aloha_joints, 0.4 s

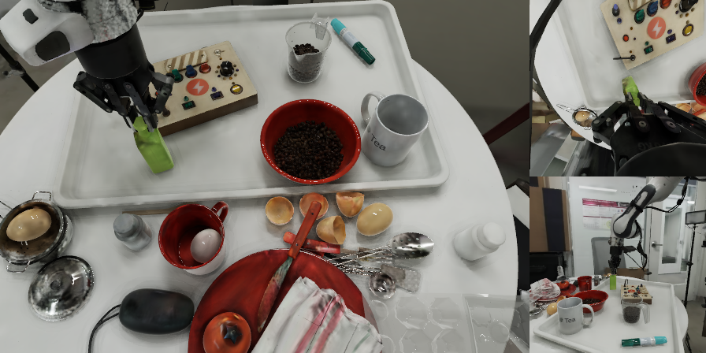R joints -28 52 12 -89 -14 146 -8, 684 -215 114, 10 0 -99, 4 100 0, 20. Camera 994 -33 546, -45 0 -89, 1 100 0
[-0.493, 0.916, 0.205, -1.555, -0.250, 2.550, -0.146, 0.23]

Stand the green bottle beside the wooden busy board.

[-0.490, 0.915, 0.202, -1.558, -0.250, 2.552, -0.151, 0.48]
